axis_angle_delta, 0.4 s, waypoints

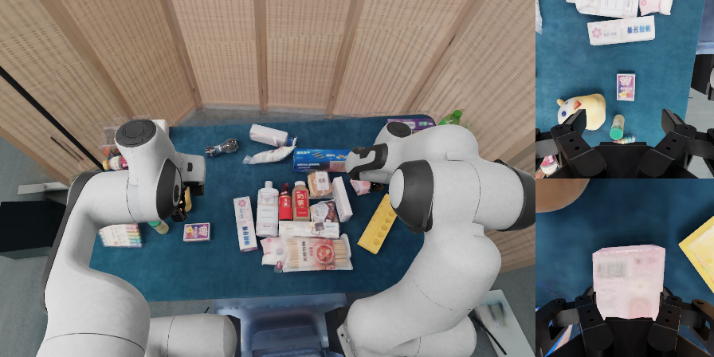R 498 -355 33, -1 0 -100, -98 -20 1, 57. L 341 256 322, 4 1 -100, -100 -2 -4, 85. Camera 8 39 1064, 46 -1 -89, -6 -100 -2

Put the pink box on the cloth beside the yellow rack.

right position: 0.3 0.0 0.0; rotation: 0.19 -0.96 0.22 0.4; gripper: 1.8
